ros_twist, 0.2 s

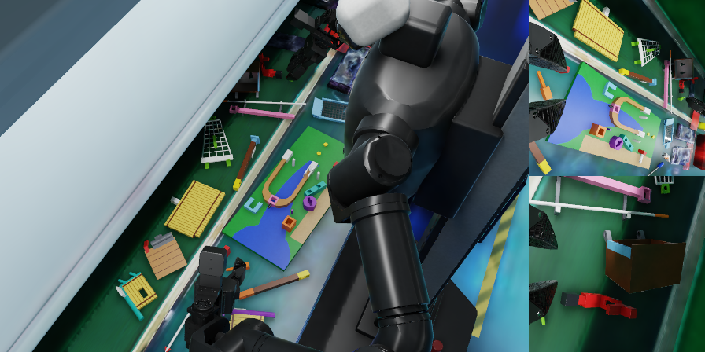R 419 -378 71, 51 19 -84, 37 -93 2, 34. L 233 324 190, 25 -78 -57, -95 -31 0, 30. Camera -68 731 1265, 26 -50 -83, -89 -46 0

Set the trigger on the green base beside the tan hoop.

right_twist: {linear: {x: 0.027, y: -0.069, z: 0.000}, angular: {x: 0.07, y: -0.04, z: -0.26}}
right_gripper: {position: 0.034}
left_twist: {linear: {x: 0.000, y: 0.000, z: 0.000}, angular: {x: 0.00, y: 0.00, z: 0.00}}
left_gripper: {position: 0.030}
